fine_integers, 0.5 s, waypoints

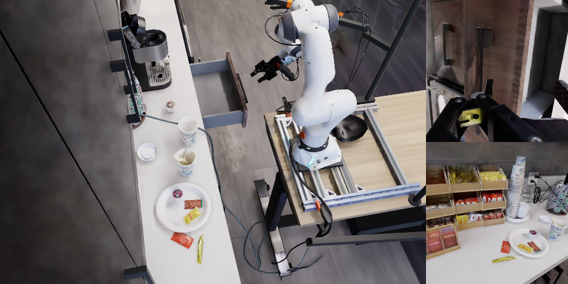R 119 -511 -3, 79 6 -61, 60 8 79, 73. Camera 563 839 1484, -9 -55 -83, -99 16 0
11911,-51107,-298,15866,17668,8507,7264

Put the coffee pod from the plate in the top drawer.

28618,-36747,9849,16661,20261,6893,7538
